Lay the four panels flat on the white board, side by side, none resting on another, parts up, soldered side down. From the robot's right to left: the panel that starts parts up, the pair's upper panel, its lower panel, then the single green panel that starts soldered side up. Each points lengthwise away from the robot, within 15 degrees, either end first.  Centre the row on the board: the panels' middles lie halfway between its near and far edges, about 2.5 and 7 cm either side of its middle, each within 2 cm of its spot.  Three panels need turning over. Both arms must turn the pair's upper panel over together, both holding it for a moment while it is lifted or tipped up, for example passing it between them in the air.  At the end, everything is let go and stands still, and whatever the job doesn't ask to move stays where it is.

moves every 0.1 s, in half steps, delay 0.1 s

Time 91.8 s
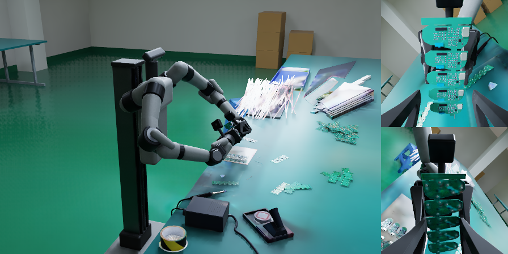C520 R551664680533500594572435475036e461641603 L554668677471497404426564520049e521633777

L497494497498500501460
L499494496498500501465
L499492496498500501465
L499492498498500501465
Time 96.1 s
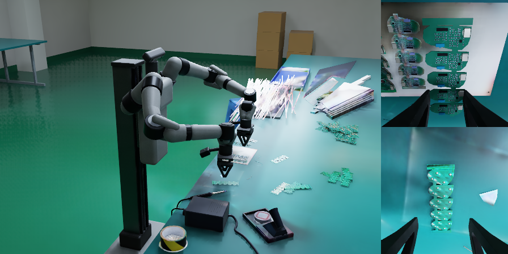C520 R537695630500600501508499600056e466628601 L569693710502600502539497592036e525616773

R499518496e503498501 L499522498
R501510496 L504516499
R502508493 L504514499
R501510496 L504514499
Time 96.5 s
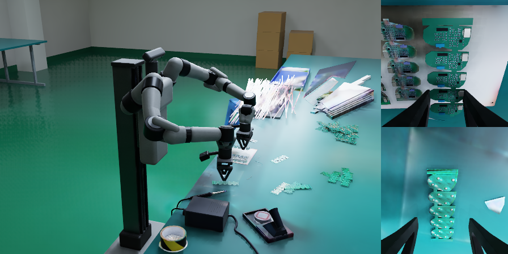C520 R537698630500600501507499600056e465630601 L569698711502600503539497592036e526618773

R499514496 L502514499
R501510496 L504512499
R502502495 L504506499
R502498495
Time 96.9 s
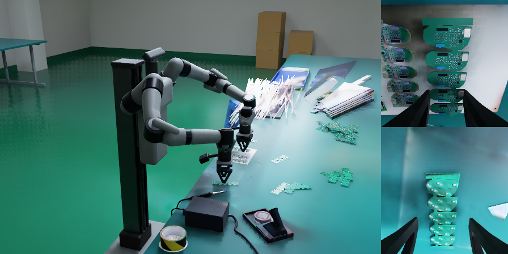C520 R536701630500600501507499600056e465631601 L569700711502600503539497592036e526620773

R502496495
R501496496
R501496496
R501498497
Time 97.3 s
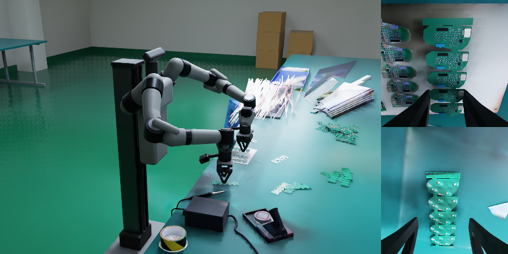C520 R536701630500600501507499600056e466631602 L569701711502600503539497592036e526620773

hold
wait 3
R501506497 L506504498
R503512497498500501500 L510510499499502498490
R502516499 L504514499
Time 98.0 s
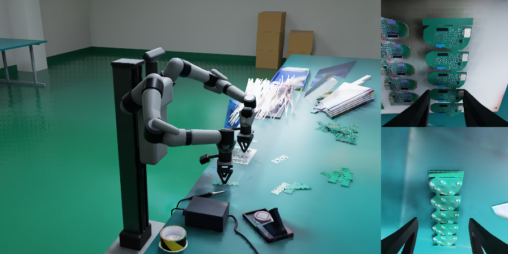C520 R537702629500600501507499600056e466632602 L571701710503600502538497592036e526621773

R501516504 L496514499
R501512502 L494510500
R501506502 L498504501
R501500502500500500460 L498500501501500502514
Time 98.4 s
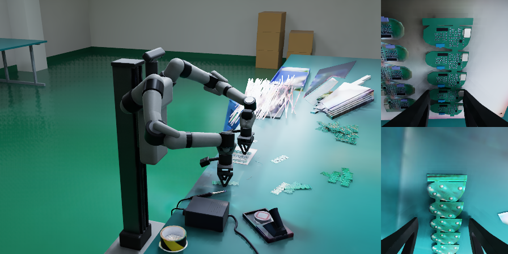C520 R537705629500600500507500600056e466634602 L571704710503600502539497592036e526623772

R501498502500500500460 L498498501501502502509
R500498500500500500460 L498498501500502500507
R501498502500500500468 L496496501
R500498500500500500468 L496498501
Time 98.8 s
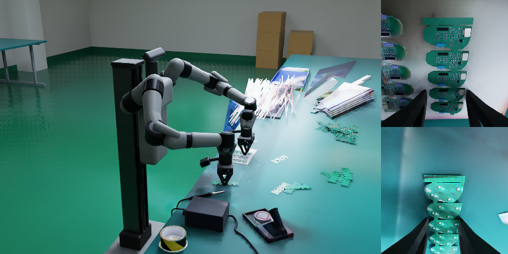C520 R537705629500600500507500600033e466635602 L571704710503600502538497592043e526623772

R500498500500500500468 L496498501
R501482504503502501490 L496478501
R502466506 L497460499
R505452509516510503490 L501448497493494509511
